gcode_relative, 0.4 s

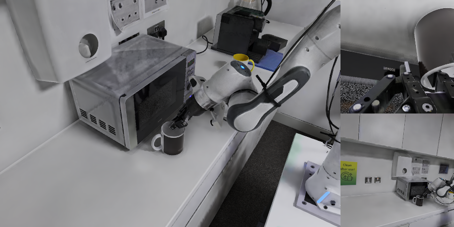R 583 187 83, 56 17 -81, -29 96 0, 30. Camera 230 820 745, 39 -66 -65, -85 -52 2

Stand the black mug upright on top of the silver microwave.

G91 G1 X0.0 Y0.3 Z2.3 A-0.1 B-0.1 C-0.1 S0.0
